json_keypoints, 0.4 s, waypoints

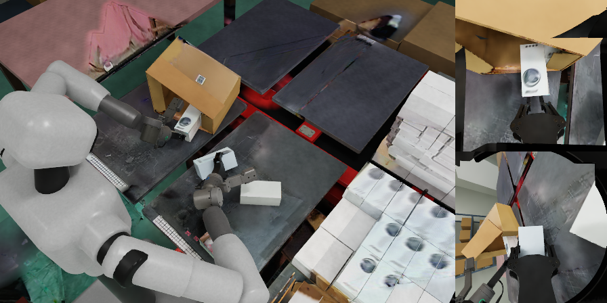R 488 -65 73, 74 44 -51, -22 -55 -80, 57. L 482 163 45, 58 17 -80, 30 -95 1, 24. Camera -46 -560 1176, 43 38 -82, 67 -75 0
{"right": {"points": [399.3, -117.2, 133.4, 497.1, -43.3, 103.6, 479.9, -86.2, 41.6]}, "left": {"points": [413.1, 142.9, 140.8, 488.8, 142.3, 45.1, 475.6, 184.6, 44.6]}}

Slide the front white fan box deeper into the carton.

{"right": {"points": [400.0, -116.2, 133.0, 494.0, -54.2, 87.7, 485.3, -74.5, 57.3]}, "left": {"points": [412.4, 142.3, 140.5, 487.9, 142.2, 44.8, 475.3, 183.1, 44.4]}}
